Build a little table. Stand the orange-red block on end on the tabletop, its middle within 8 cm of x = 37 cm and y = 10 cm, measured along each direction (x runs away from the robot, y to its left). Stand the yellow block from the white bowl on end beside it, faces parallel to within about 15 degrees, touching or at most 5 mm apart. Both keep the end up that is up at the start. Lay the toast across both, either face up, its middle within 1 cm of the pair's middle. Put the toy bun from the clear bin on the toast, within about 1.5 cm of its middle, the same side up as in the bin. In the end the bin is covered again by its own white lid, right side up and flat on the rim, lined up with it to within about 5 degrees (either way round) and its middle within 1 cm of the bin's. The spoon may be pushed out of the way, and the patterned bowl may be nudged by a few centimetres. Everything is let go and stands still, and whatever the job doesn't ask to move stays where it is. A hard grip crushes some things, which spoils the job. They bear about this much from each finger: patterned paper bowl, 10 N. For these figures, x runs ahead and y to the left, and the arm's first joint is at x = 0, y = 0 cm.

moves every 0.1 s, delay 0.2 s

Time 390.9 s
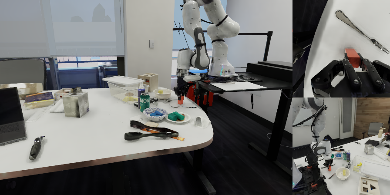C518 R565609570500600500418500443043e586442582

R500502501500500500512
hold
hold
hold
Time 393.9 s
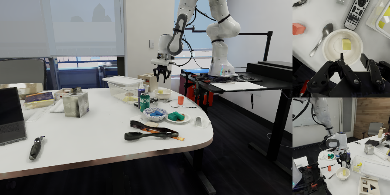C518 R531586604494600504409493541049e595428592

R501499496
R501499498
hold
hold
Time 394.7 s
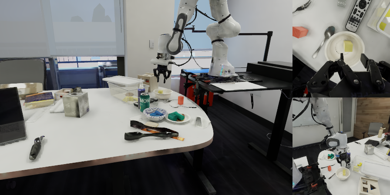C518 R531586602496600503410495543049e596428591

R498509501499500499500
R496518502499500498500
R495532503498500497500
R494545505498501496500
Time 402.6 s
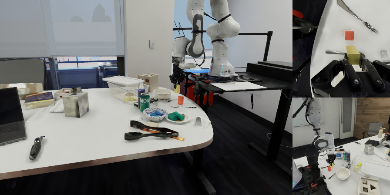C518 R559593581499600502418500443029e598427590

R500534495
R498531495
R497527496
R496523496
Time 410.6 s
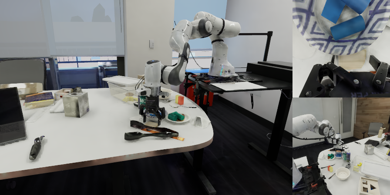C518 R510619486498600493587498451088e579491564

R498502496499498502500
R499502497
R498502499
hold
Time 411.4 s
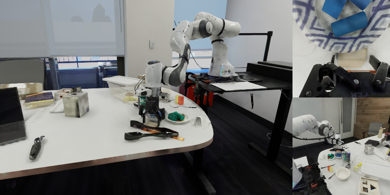C518 R509620485496600492588500453088e580492564

hold
hold
R501499500500500500460
R501499500500500500460
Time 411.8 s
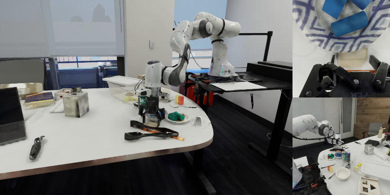C518 R509620485496600492588500453088e580492564

R501499500500500500460
R501499501501500500460
R501500501501500500460
R501500501501500500460
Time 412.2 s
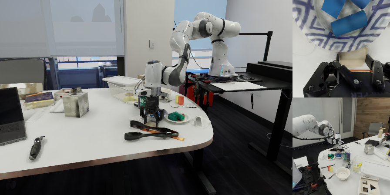C518 R509620485496600492588500453069e580492564

R501500501500500500460
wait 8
R501494502
R501488502
R499481497
R497474493
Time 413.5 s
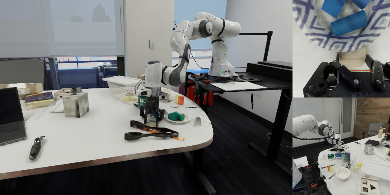C518 R509620485496600492588500453069e580491564

R496461491
R499452490
R507437502502500497490
R516425514502501497490
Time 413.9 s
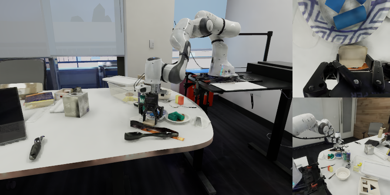C518 R507612482493599490589501454069e580486564

R528429535503514496490
R538436554502528495490
R546454570502541496490
R552468580502548497490
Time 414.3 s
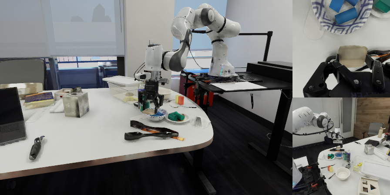C518 R509594485494599491584500445069e582470566

R557481585502550498490
R560488584501550499490
R560491582501549499490
R560492580500549500490
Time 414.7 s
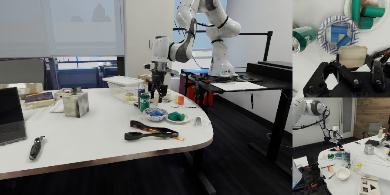C518 R522589510492600496543500410069e590448570

R558492577500548500490
R556492575500548500490
R555492572499548500490
R554493570499548500490
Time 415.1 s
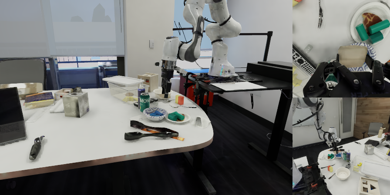C518 R535590531491600501501501400069e598437572

R553495569499548500490
R552496568499548500490
R549501564499548500490
R547505560499548500490
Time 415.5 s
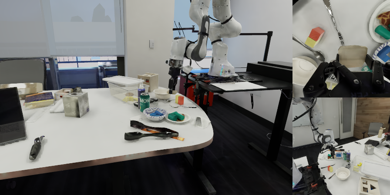C518 R549591554492600505453501412069e604431574

R536513546498537500490
R527521534498525500490
R515525515498514500490
R505530503498507500490
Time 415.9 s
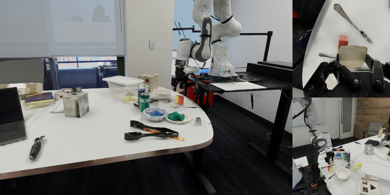C518 R562595574494599508420500439069e604430577

R502528495498503499490
R502526490
R499519487
R497514486
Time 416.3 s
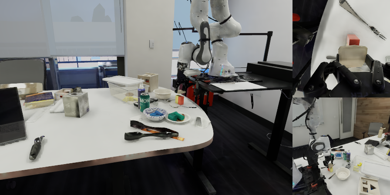C518 R564600578494599509418500443069e599433577

R495510485
R495507485
R496506485
R496506486
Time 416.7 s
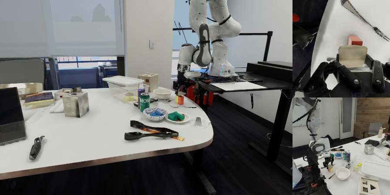C518 R564602578494599509418501443069e596435577

R497506488
R498505493
R499504497
R500502499
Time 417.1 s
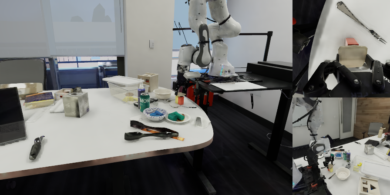C518 R563603574495600507418499443069e596436577

hold
R502499500
R502498500
R502498500
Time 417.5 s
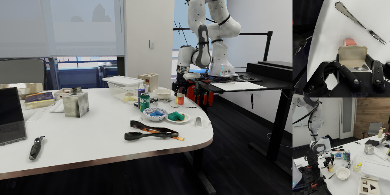C518 R563604574495600507418500443069e595437576

R502498500
R502498500
R502498500
R502498500
R501498501
R501498501
R501498501
R500501501
R500504502
R500504502
R499504502
R500504502500501500520
R500504502500500500520
R500504502500500500520
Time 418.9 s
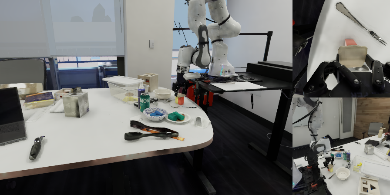C518 R563604574495600507418500443069e594437577

R500504502500500500511
R500504502
R500504501
R499503500
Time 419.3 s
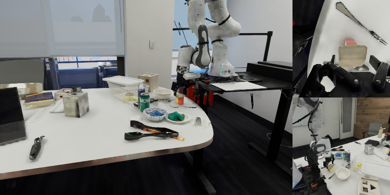C518 R563604574496600507418500443088e594437577

R499502499
R497501499
R497500499
R496500499
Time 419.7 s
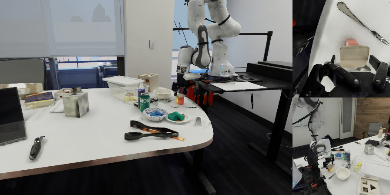C518 R564605575496600507418501443088e594438577

R497500499
R498492500
R499484500
R486468508
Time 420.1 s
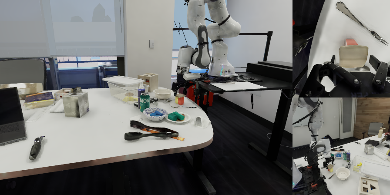C518 R563605574496600507418500443088e594437577

R474453516500498500500
R457445529500495499460
R445442536498493497460
R437447542497492496461
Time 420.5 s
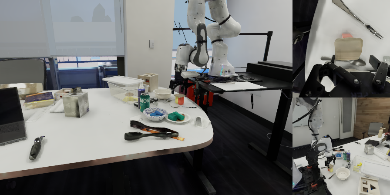C518 R555598578493599507419499442084e596433581

R431453545497492495471
R428460547497492495481
R427464546498492495492
R427467544498491495500
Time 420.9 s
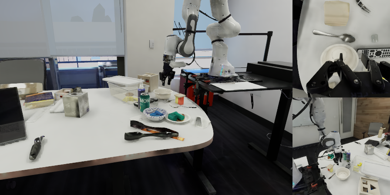C518 R530583594494600505423498436044e597426594

R427469542498491495500
R425470541498490495500
R424473541498490495500
R426477538498491495500
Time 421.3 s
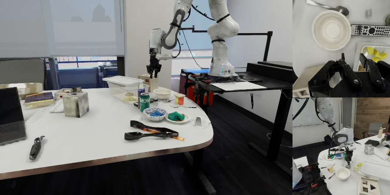C518 R511574607495600502428498431044e593426602

R428480535498491495500
R443487524498493495500
R456492514499494496500
R475497502499496496500
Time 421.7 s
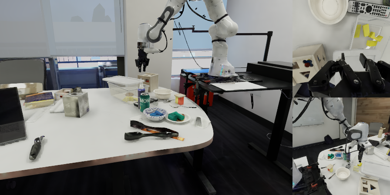C518 R490566621497600501433498426044e587431608

R487500494499497497500
R496500490499497497500
R500499490499498497500
R501497491499498497500
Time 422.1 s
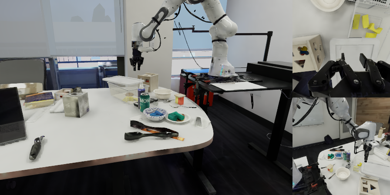C518 R483566623497600501435499424044e583435609

R502496492499499497500
R501496494
R501497496
R501499497
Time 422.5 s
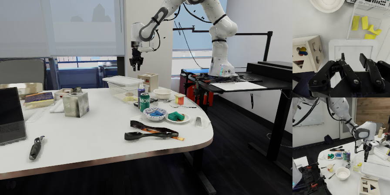C518 R483566622499600500435500424044e582435609

hold
hold
hold
hold
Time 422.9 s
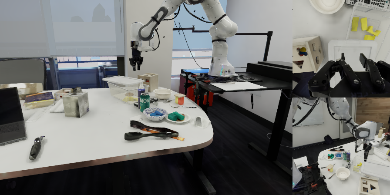C518 R483565621500600500436500423044e582435609

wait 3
R498501509
R495501516
R489502535
R482504551
R477505564
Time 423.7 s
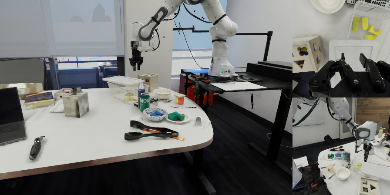C518 R482566626500600501436501423044e581437611

R473507570
R473509564498501500500
R474511555
R479526533497500500500
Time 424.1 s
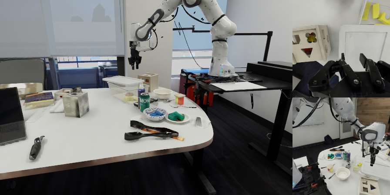C518 R478567647501600502435502424044e577442617

R483541515497500501500
R487547501497500501500
R489548495
R487540496498500503500
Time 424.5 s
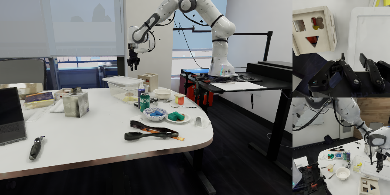C518 R476577653503600501435503424044e572449621

R487531499498500503500
R487522501498500504500
R487516502498500504500
R488509502498500504500
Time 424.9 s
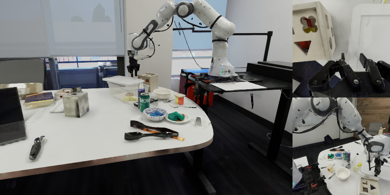C518 R476586652504600501435503424044e569455621

R489505501498501504500
R489502500498501504500
R490501500498501504500
R490501500498501504500
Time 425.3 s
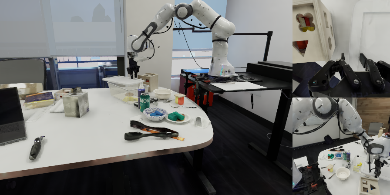C518 R475588653504600501436503424044e568457621

R491502500498501504500
R492502500498500504500
R495502501
R498501500
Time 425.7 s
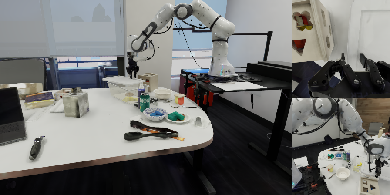C518 R473588653501600500435501424044e568457622

hold
hold
hold
hold
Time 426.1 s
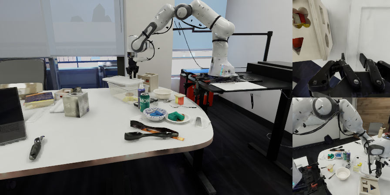C518 R473588653500600499435499424044e568458623

hold
hold
R501501500
R501502500
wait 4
R501502500
R500503500
R500502500
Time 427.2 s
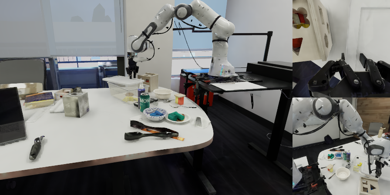C518 R473589653500600499435499424044e568458623

hold
hold
hold
R500501500500500500460
R500501500500500500460
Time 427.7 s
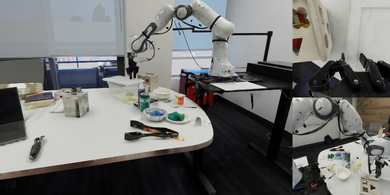C518 R473589653500600499435499424044e568458623

R500501500500500499460
R502502501500500499470
R502502500500500499476
R502502500500500499477
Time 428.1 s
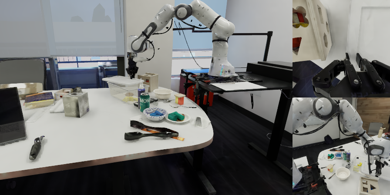C518 R472589652499600499435499424023e568458623

R502502500500500499478
R502502500500500499478
R502502500
R502502500
R502502500
R502502500
R502502500
R502502500
R502502500
R502502500
R502495501
R503489501
R504476501
R505464502
R514453506
R522442511
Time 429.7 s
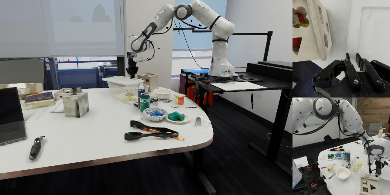C518 R473587653501600499435499424022e569456623

R542437519
R560436525
R576443529
R585450530
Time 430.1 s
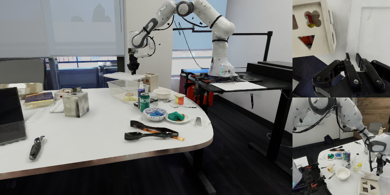C518 R478577658501600499435500424022e573449624

R588464530
R589476531501499503490
R586491529501499503490
R583502528501499504490
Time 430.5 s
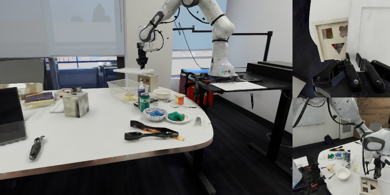C518 R503570672503600499434501425023e584435627

R565508521501498504490
R549511516501498504490
R529508508501499505490
R514506501500499505490
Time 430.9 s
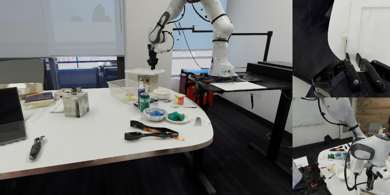C518 R524576681505600500435503424023e589430631

R506504497500499506490
R502505496500499505490
R500502497501500505490
R498498498501500505490
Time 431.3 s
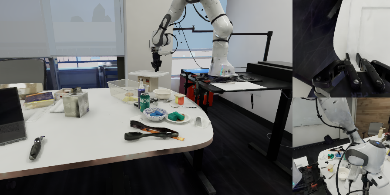C518 R527580681504600499435502424023e589430632

R497494499501500505490
R498493499501500504490
R498493499501500504490
R498493499501500504490
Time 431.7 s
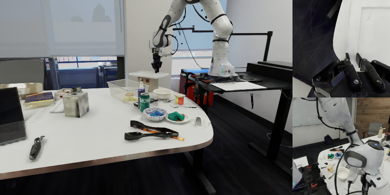C518 R527581680504600499435502424023e588431633

R498492498500500504490
R499492498
R500492498
R501492498
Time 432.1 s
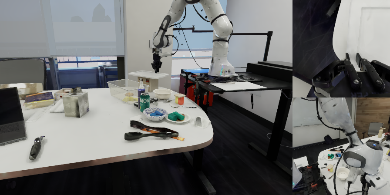C518 R527581681501600500435501424023e589431633

R501495498
R500498498
hold
R500502500
